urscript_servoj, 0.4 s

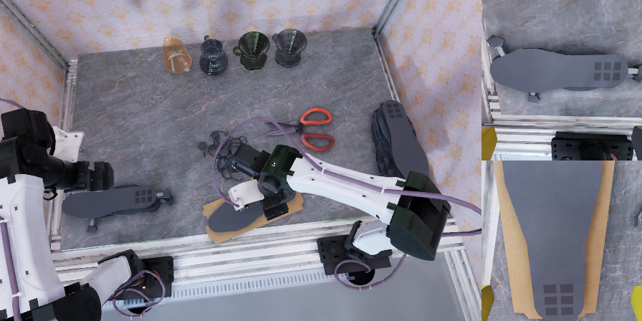R joints 53 91 64 -59 -3 -52, 163 -68 96, -1 9 -100, 96 27 1, 92. L joints 15 73 81 -88 -2 14, 212 353 238, 15 6 -99, -3 -100 -7, 92. Camera -4 3 878, 33 -2 -94, -11 -99 -2
servoj([0.9322, 1.5861, 1.1228, -1.0354, -0.0514, -0.9077]) # right
rq_move(3) # right
servoj([0.2608, 1.2807, 1.4169, -1.5411, -0.0264, 0.2407]) # left
rq_move(3) # left

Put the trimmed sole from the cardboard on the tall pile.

servoj([0.9685, 1.6446, 1.1543, -1.0866, 0.0121, -0.8821]) # right
rq_move(0) # right
servoj([0.3352, 1.3037, 1.4624, -1.5533, 0.0047, 0.2996]) # left
rq_move(1) # left
